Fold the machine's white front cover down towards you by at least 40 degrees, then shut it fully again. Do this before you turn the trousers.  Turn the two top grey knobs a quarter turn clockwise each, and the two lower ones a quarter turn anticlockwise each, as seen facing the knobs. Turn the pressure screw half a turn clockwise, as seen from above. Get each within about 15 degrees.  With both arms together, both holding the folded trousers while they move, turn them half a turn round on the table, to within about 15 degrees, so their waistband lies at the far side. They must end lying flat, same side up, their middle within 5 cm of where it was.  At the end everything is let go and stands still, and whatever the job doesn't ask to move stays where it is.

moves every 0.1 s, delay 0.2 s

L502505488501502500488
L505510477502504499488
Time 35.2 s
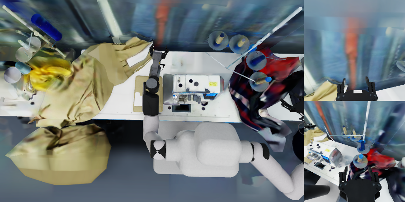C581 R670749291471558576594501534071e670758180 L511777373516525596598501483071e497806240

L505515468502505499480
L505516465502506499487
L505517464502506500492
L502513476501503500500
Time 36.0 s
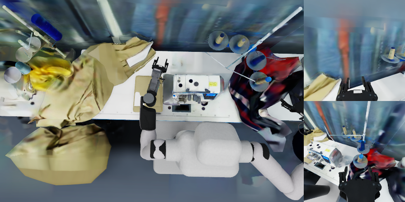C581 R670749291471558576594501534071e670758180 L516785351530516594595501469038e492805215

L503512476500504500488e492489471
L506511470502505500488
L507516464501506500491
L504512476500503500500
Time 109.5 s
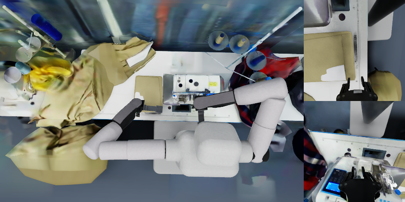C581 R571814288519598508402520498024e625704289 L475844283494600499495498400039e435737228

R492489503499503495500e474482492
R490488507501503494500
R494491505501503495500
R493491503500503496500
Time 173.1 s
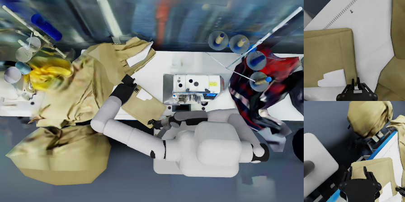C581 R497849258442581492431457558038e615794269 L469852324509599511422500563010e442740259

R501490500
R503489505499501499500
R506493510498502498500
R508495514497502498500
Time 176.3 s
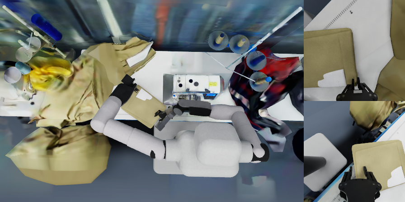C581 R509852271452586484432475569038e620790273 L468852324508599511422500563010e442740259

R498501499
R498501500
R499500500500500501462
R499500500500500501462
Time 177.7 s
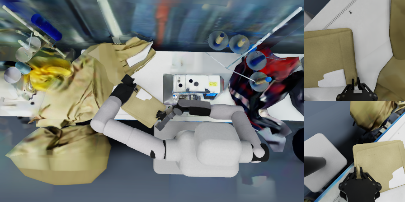C581 R509853271452586484432475569011e620790273 L468852325508599511422499563010e442740259

R498499501498505500491 L507500506501504500492
R497498501497506501491 L510500509501506500492
R496497501496507501491 L511501509500507500492
R497497502496508501491 L512501510500508500492
R498498501497505500491 L509500507500506500492
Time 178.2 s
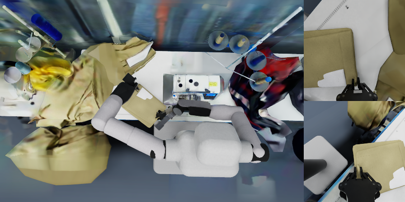C581 R508852271451585484437478575011e620791272 L471852328509599511427499568010e443740261

R498498501497505500491 L509500506500505500492
R497498501496507500491 L510500508500506500492
R497497502496508501491 L512500510501508500492
R496497502496507501491 L512501510501508500492
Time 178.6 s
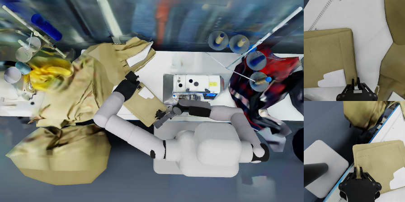C581 R507851272449585484444481581011e620793270 L475852331510599511433499574010e446739266

R497498502496507501491 L512501509500507500492
R497499502496508501491 L512500509500507500492
R496498502496508501491 L513500509501508500492
R496498502496508501491 L512500509501508500492
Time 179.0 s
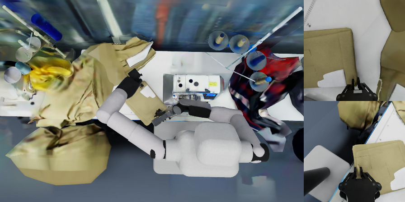C581 R505851272447583485453485587011e620795268 L480852334512599510441499580010e449739270

R496497502496508502491 L512500508500508500492
R496498502496508502491 L513500508500508500492
R496498503495507502491e500503496 L513500508501508500492
R496498503495507501491e500502497 L512500508501507500492
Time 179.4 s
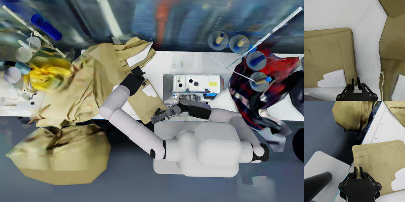C581 R503850273443581487463489592011e619797265 L485852337513599509450499587010e452739274

R496498504496507501491 L512500508500507500492
R495498504496508502491 L513500508500508501492
R496499504496508502491 L513500508501509501492
R496499503496508502491 L512500507501508500492
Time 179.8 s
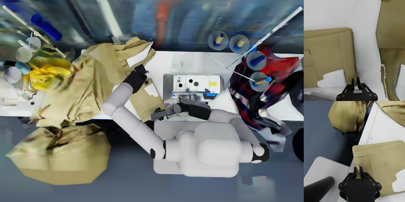C581 R502849275440579488473494596011e619798262 L490852340514599508459498591010e456739278

R496499503496508502491 L511500507500507500492
R496498504496508502491 L512500507500508500492
R495498504496508503491 L513500507501508500492
R496498503497507502491 L511500506501507500492
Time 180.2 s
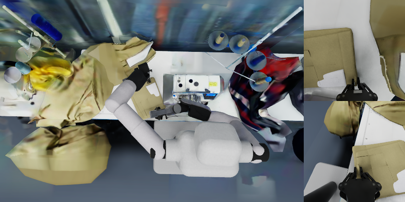C581 R500848277437577491484498599010e618801258 L495852342515599506470498595010e459739282

R496499503496507502491e500503495 L511500505501507500492e512495510
R495498505496508503491e500502495 L512500506501508500492e513494511
R496499506497508503491 L511500507501508501492
R497499505497507502491 L510500506500507500492
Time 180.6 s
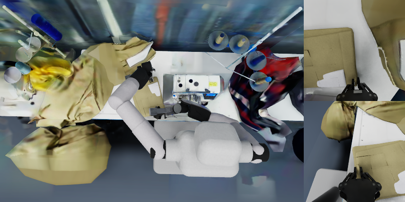C581 R498847278433574494494503600010e617802255 L500852344517598506480498598010e463738285

R497499504497506502491 L509500504500506500492
R497499504497506502491 L507501504501506500492
R497499502497505502491 L507501503501506500492
R497499502497505502491 L506501503500505501492
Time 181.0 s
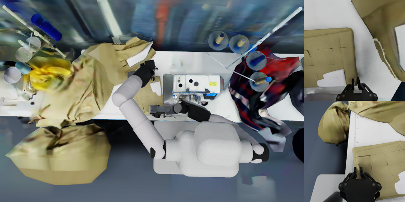C581 R496846281431572498503506600010e616804252 L505852346518598505489497599010e467738288

R498500502497505502491 L505501503500504501492
R498500501498504502491e501500499 L505501503501504500492
R499500500498502501491e502499503 L503502502
R499501500499501500491 L502501502500502500492
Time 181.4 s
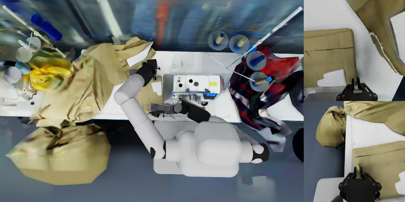C581 R495846282429570501511509599010e615805249 L508852346518598503496497600010e469738289

R499500501499502501491 L503501503500503500492
R498500501498503502491 L504501503
R498499500498503502491 L503501502501502501492
R498499500 L502501502501503501492
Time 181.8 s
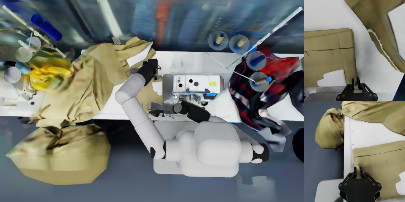C581 R495846283428570502513510599010e615805249 L509852347518598502499498600010e470738290

R499499500499502501491e502499503 L502501502
R499499500e503499504 L503501502501502500492
R500500500499501501491 L502500503e506496503
R499500500499502501491 L502500503501502500492e506496504
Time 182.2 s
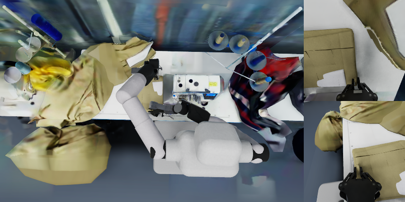C581 R494846284427569504516512598010e615805248 L510852347518598502502497600010e472738291

R499500501 L502499504
R498499501499502501491 L502500503501502500492
R498499501 L502500503501503500492
R498499500499502502491e503499503 L502500503
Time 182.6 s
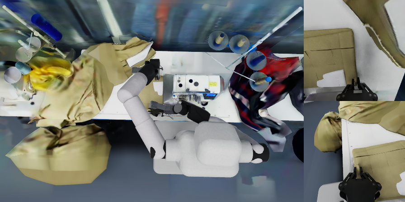C581 R494846285427568505519512598010e615805248 L512852347518598502504497600010e473737291

R498499501499502502491e504499504 L502500503500502500492
R500500500499501501491 L502500503
L501501503
L500501502
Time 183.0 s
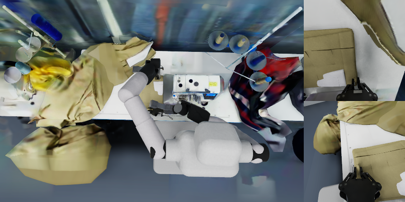C581 R493845286426567507521514597010e615805248 L513852347519598501507498600010e474737292

L499500502
L499500502
L499500502
L499500502
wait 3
R500500499500500500530
R500500499500500500530
R500500500500500500523
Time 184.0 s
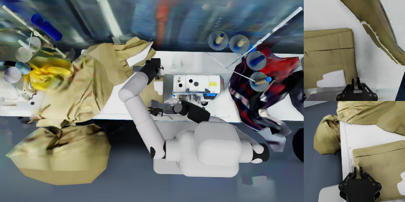C581 R493845285426567506521514597015e615805248 L513852348519598502507497600010e474737292

R500500501500500500506
hold
hold
hold
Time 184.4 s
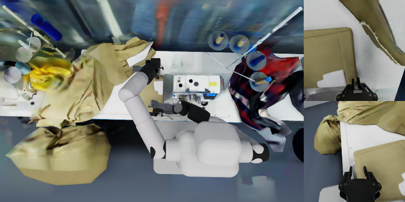C581 R493845285426567506521515597039e615805248 L512852348519598502507497600010e474737292

L501500499500501500531
L501500499500501500531
L501500499500500500525
L501500499500500500507
hold
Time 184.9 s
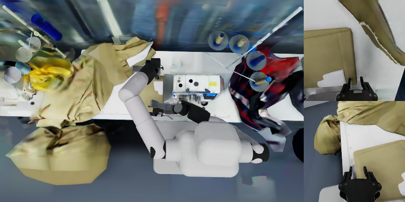C581 R493845285426567506521515597039e615805248 L513852348519598502507497600039e474737292

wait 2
R500496500 L498496501
R500491500 L497491501
R500486500 L495488500
R499484500 L495486500
